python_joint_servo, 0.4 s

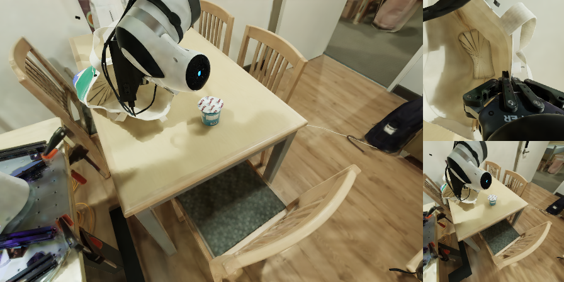R joints -3 21 0 -131 67 98 -47, 425 214 267, -24 92 -31, 17 35 92, 4. Camera 354 -421 595, 31 55 -77, 87 -49 0
arm.servo_j([-0.046, 0.371, -0.001, -2.282, 1.166, 1.704, -0.829])
arm.gripper.move(0.004)

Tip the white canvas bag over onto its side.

arm.servo_j([-0.107, 0.515, 0.006, -2.266, 1.261, 1.636, -0.971])
arm.gripper.move(0.000)
